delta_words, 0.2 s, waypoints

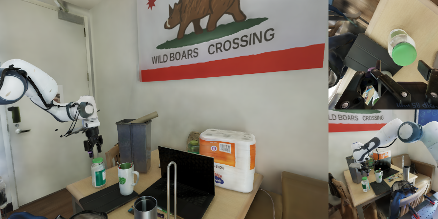R -410 363 920, 12 99 -5, 18 3 98, 77. Camera 569, 0 11 99, 100 2 0

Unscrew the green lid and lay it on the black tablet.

R right 2 down 19 away 15 tipaway 3 ccw 1 tipleft 6 open 1
